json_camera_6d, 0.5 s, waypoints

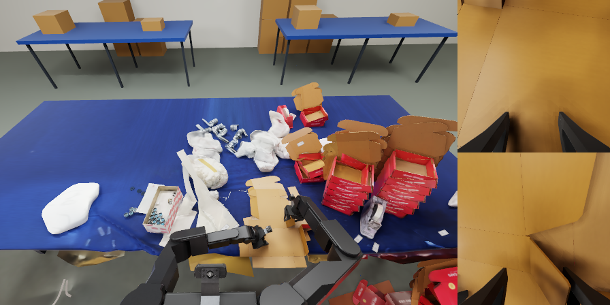R 344 383 1173, -24 76 60, 97 17 18, 51. L 198 471 1118, 68 41 61, 19 70 -69, 45. Camera 1146, -2 -70 -71
{"right": {"position": [0.344, 0.383, 1.173], "rotation": [-0.039, -0.630, 0.776, 0.969, 0.166, 0.183], "gripper": 0.051}, "left": {"position": [0.198, 0.471, 1.118], "rotation": [0.706, -0.583, -0.402, 0.189, 0.703, -0.686], "gripper": 0.045}}

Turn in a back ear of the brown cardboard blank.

{"right": {"position": [0.330, 0.377, 1.169], "rotation": [-0.007, -0.517, 0.856, 1.000, -0.023, -0.006], "gripper": 0.022}, "left": {"position": [0.188, 0.487, 1.132], "rotation": [0.731, -0.578, -0.362, 0.204, 0.692, -0.693], "gripper": 0.045}}
